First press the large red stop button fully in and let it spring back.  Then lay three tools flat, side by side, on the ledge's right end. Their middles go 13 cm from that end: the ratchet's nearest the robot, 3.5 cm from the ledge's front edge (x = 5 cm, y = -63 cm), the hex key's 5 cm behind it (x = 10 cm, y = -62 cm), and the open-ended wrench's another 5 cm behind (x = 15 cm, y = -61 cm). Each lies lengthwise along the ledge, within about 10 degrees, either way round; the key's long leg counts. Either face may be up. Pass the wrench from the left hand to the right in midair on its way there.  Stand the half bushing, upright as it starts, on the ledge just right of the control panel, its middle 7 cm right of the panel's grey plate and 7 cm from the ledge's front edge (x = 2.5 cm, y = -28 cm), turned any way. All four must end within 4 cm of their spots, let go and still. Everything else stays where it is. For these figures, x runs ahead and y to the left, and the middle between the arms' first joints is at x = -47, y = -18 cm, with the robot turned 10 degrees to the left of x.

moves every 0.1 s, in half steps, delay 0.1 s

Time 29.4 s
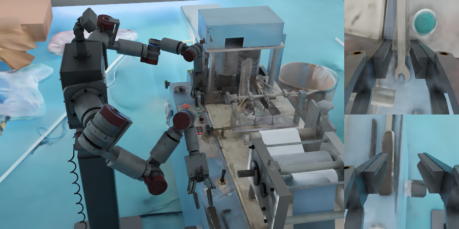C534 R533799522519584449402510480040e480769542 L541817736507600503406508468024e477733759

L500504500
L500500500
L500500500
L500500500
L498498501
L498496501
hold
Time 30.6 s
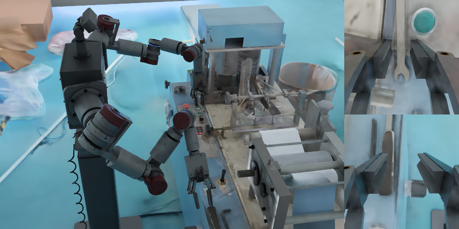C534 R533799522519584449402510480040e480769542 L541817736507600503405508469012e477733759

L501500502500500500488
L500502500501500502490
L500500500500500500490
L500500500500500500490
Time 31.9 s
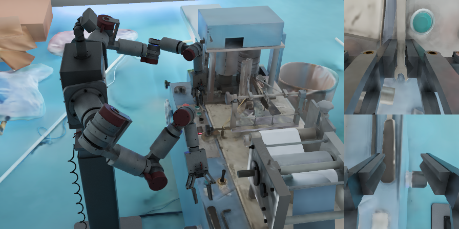C534 R533799534518588456402511481047e479766551 L540815737507600503405507469011e477732759

R498488637524498502500 L496462478499502498490
R498486642524496502500 L494456445498504494490
R496486643526496501500 L491456420498506494490
R496486643526496501500 L490468399500508494490
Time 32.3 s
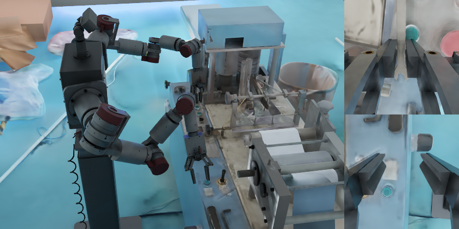C534 R532797559518594470402513483047e478759564 L539808729509600502405509469011e478731758

R497486640526496501500 L489480385499508492490
R495484641526496501500 L486488377497510493490
R496484643526496501500 L486492377497510493490
R495484641526496501500e510466520 L486492377497510493490
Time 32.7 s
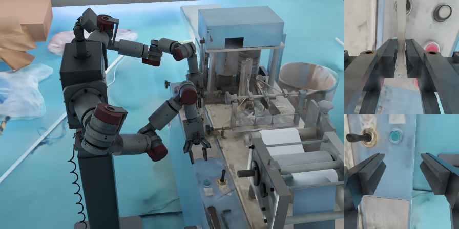C534 R531794592517598491402516485047e476749575 L536804702515599499404514475011e480731746

R495484639526496501500e517470511 L485492375497510493490
R499486618522496500500 L485490375499510492490
R499488605518496502500 L485490375499508492490
R497490576513496501500 L485490375497508493490
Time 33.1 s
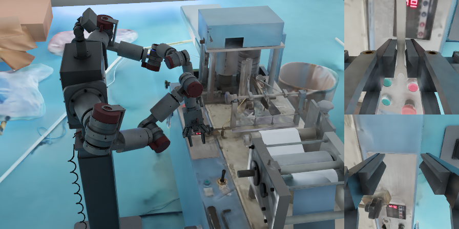C534 R531792618516598508402517487047e477744579 L533802676520598497404519480011e481730730

R497492548508498499500e521494492 L485490375497510493490
R500496522e524502485 L485492382497510493490
R505498502 L486492388497508493490
L489492421498504494490
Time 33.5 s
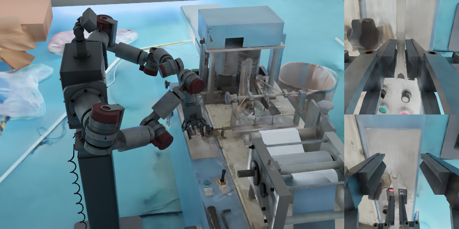C534 R530791625516598512403518486047e479742579 L531801654524597494404523484011e479727715

L494494449500504496491
Re513504489 L497496475e497480482
Re513504489 L496498491e504484499
R503500497 L503496503
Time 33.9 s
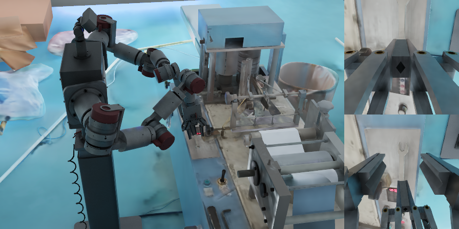C534 R530791625516598512403518487047e480742578 L529801644526596493404525487000e477724706

L503498501
hold
hold
hold
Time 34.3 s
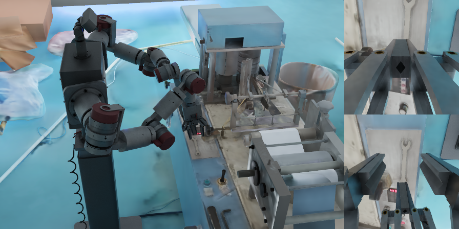C534 R531791625516598512403518486047e481742578 L529800645527596493404526487000e477723707

hold
hold
L500506500495502504526
L501512497490502508526
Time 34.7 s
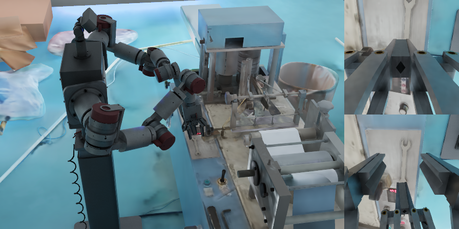C534 R530791625516598512403518486047e481742578 L529800644526596493404525487003e478724708

L506524498482504513519
L506536498474506521500
L507540502471504524500
L506538500470504522500e506512534
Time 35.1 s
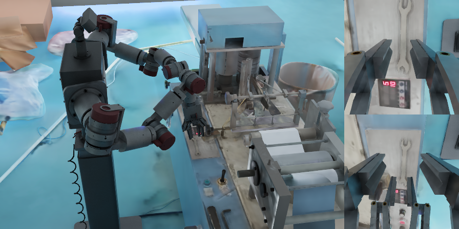C534 R530791625516598512403518486047e481742578 L530805643515596477401512489025e479727714

L504528500478502517500e505504519
L506516504487500511500
L502508499494500507500
hold
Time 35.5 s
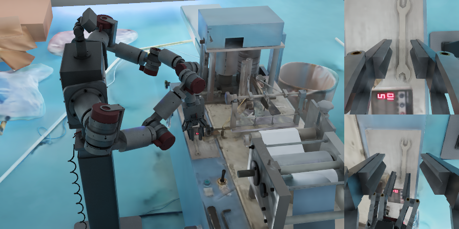C534 R530791625516598512403518486047e481742578 L532811644503593464401499490025e480728717

L497500497
hold
hold
hold
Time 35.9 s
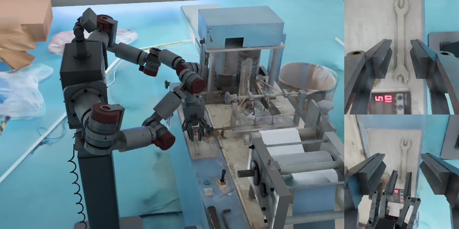C534 R530791625516598512403518486047e481742578 L531811643503593463400499491025e480728716

hold
L502504495
L503510490
L501516485
L501522485497500499500e494504483
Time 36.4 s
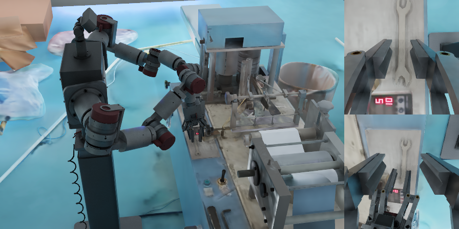C534 R530791625516598512403518486047e481742578 L532813642503593463401499490025e479728715

L500520489e495504493
L499516496
L497506499
hold
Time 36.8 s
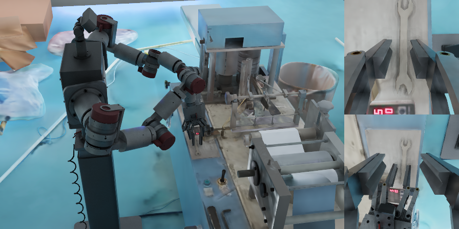C534 R530791625516598512403518486047e481742578 L532815640503592462400500490025e478729712

hold
hold
hold
L500504500
L500506500
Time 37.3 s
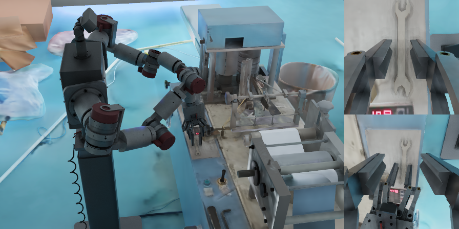C534 R530791625516598512403518486047e481742578 L532816640504592462401500490025e478729712

L500504500
L499504498
hold
L500504500
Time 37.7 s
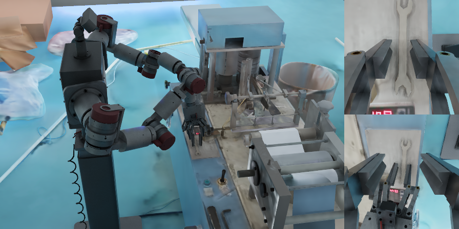C534 R530791625516598512403518486047e481742578 L532817640504592462401500490025e478729712

L500504500
hold
L499504498
L500504500
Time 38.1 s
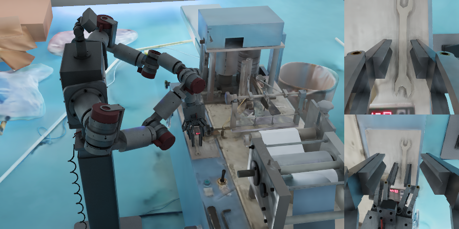C534 R530791625516598512403518486047e481742578 L532817641504592462401500490025e478729712

L500500500
hold
L498500501
L498498501
L499496503
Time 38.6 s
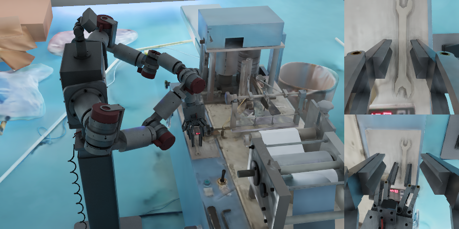C534 R530791625516598512403518486047e481742578 L532817640504592462400500490025e478729712

hold
L502498499
L501498497502498499500
L499498498502500499475
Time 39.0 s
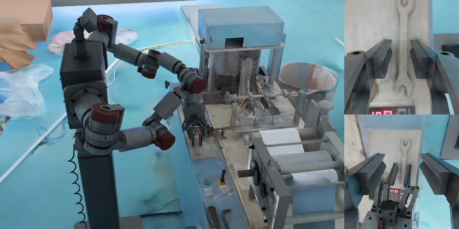C534 R530791625516598512403518486047e481742578 L532817641504592462401500489025e478729712

L499498498500502500475
L501498497500500500488
L499500498500500500490
L500500500500500500490
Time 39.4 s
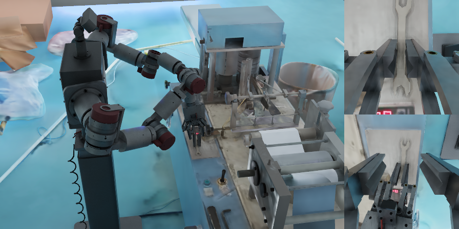C534 R530791625516598512403518486047e481742578 L532817640504593463401500490011e478729711

L500500500500500500490
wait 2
L500492500
L498484501
L496464501498500494490
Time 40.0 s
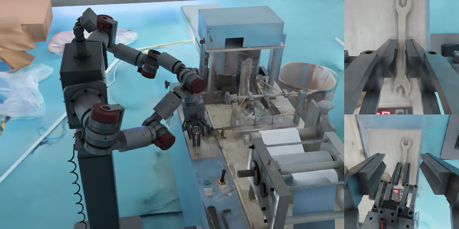C534 R530791625516598512403518486047e481742578 L531816640503593463400500490011e478729713

L495446504496498489490
L499440513493498481490
L497442516490498474490
L499458515492498479490
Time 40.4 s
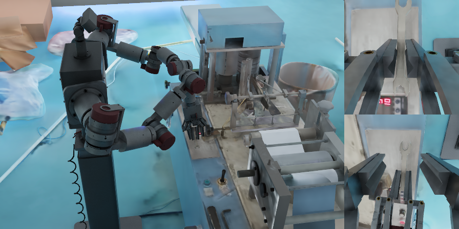C534 R530791625516598512403518486047e481742578 L530802640516589457402512487011e481730728

L500476513495500487490
L502488506497500493490
L501498504
hold
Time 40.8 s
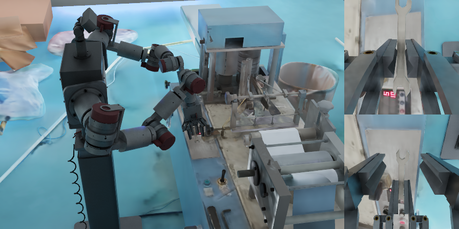C534 R530791625516598512403518486047e481742578 L530799642522587456402518487011e481732736

hold
hold
R503504501500500500489
R501510504500502500489
